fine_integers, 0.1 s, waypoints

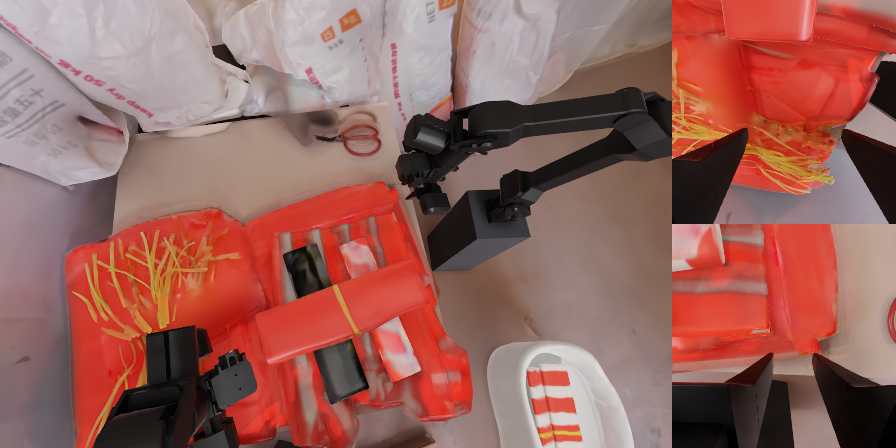R 213 -300 519, 25 27 -93, 75 -66 1, 35. L 257 256 588, 16 1 -99, -86 48 -14, 86. Camera 133 65 1184, 22 -27 -94, -78 -63 -1
21255,-29997,51860,-26846,-12170,-5147,3523,25710,25624,58800,-15218,25738,-1075,8600

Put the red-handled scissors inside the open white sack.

26932,-32947,51109,-26971,-12154,-4999,3524,25672,25688,58818,-15226,25714,-1096,8599
